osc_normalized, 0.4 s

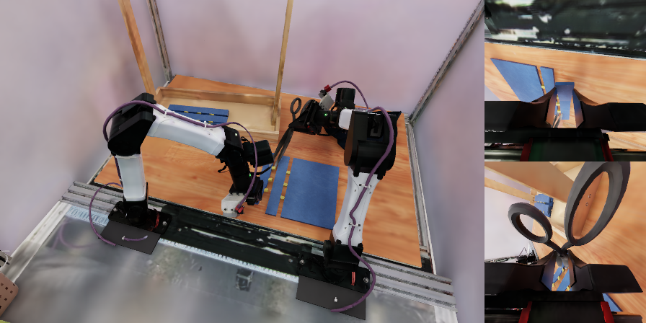R 454 -105 107, 34 84 -43, 34 -53 -77, 25. L 147 -33 48, -18 -30 -94, -2 95 -30, 35. Camera -325 -133 810, 61 18 -77, 28 -96 0

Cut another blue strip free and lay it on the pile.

[-0.035, 0.019, 0.007, -0.009, -0.007, 0.002, 1.00, 0.002, 0.001, 0.000, 0.000, -0.004, 0.001, 0.55]
